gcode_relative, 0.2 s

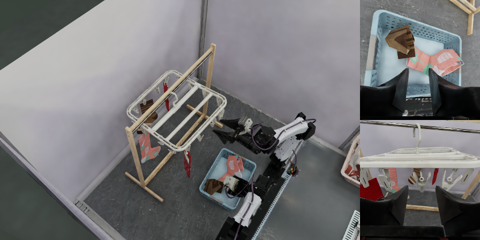R 283 -57 477, 98 5 21, 3 -100 7, 55. L 133 1 153, 84 -11 -53, 16 -89 44, 38. Camera 0 612 1563, 33 -45 -83, -80 -59 0

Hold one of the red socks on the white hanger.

T1 G91 G1 X0.1 Y0.7 Z0.1 A-0.1 B0.0 C0.1 S55.4
T2 G91 G1 X15.3 Y10.6 Z16.9 A4.8 B-5.4 C0.0 S78.8
